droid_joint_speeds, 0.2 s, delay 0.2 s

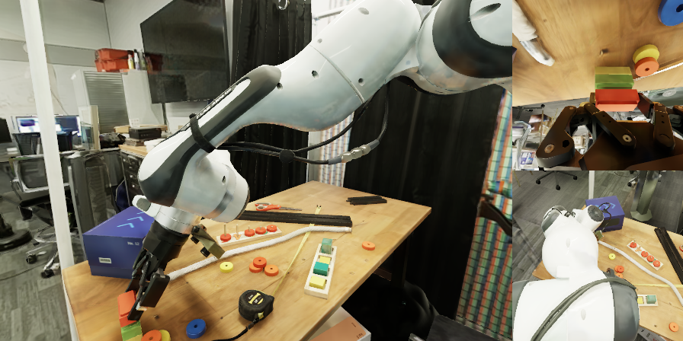R joints 15 24 14 -111 42 148 -84, 592 375 64, 11 52 -85, -98 22 0, 64. Camera 127 471 426, 71 -66 -24, -68 -73 -3

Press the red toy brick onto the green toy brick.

[0.00, 0.03, 0.01, 0.00, 0.02, 0.03, -0.02, 0.71]
